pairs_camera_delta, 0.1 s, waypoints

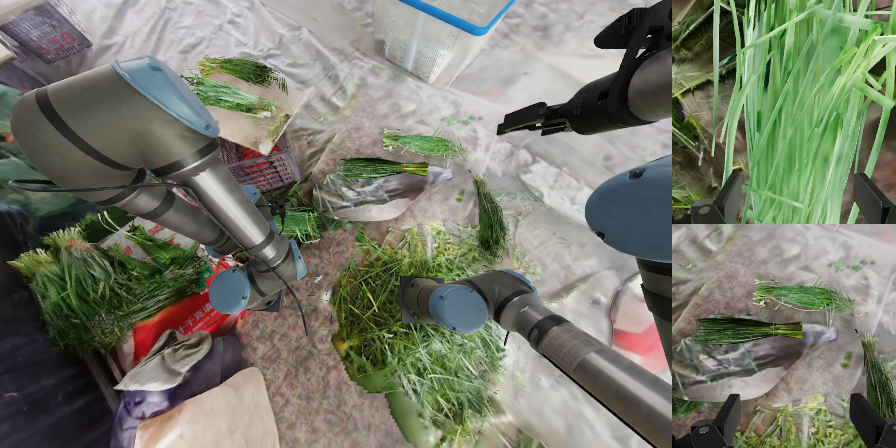R 387 -196 394, 3 -20 98, 100 3 -3, 88. L -296 -12 916, 1 28 96, 13 95 -28, 87. Camera 946, -2 -28 -96

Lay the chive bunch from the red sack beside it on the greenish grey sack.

R: position x=+0 y=+0 z=+0 | L: position x=+3 y=+3 z=+9 rotation rx=+0.0 ry=-0.2 rz=-0.6 grip=+1
